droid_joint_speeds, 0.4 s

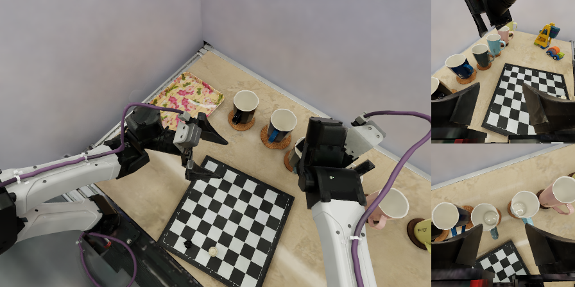R joints 33 119 112 -42 38 35, 488 -90 198, 77 -23 -60, -29 -96 -1, 87. L joints -8 71 34 28 55 8, 315 127 210, 46 -88 -9, -89 -46 0, 88. Camera 142 -1 762, 32 27 -91, 62 -78 -1

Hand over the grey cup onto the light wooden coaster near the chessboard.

[0.00, 0.00, 0.01, -0.01, 0.00, 0.00, 0.00, 0.00, 0.00, 0.00, 0.00, 0.00, 0.00, 0.00]
